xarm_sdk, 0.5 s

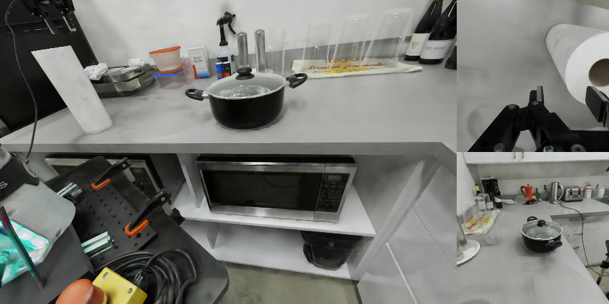R 296 386 323, 2 4 -100, -67 74 2, 52. Camera 113 -427 284, 56 59 -58, 65 -75 -13
arm.set_servo_cartesian([295.6, 386.4, 322.8, 178.9, 2.4, -138.0])
arm.set_gripper_position(502)

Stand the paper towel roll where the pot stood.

arm.set_servo_cartesian([268.8, 394.8, 319.9, 179.9, -0.2, -140.2])
